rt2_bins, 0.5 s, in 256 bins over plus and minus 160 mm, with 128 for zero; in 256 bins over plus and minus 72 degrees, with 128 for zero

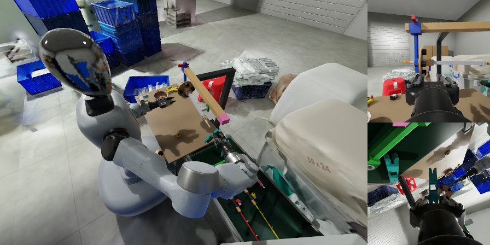R 490 -236 601, 25 93 -28, -80 36 47, 28. L 420 190 585, 99 -14 2, -14 -99 -1, 40. Camera 75 -585 1304, 32 57 -76, 87 -49 0

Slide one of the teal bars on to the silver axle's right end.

0 123 135 146 116 100 148 254 128 128 128 128 128 128 154
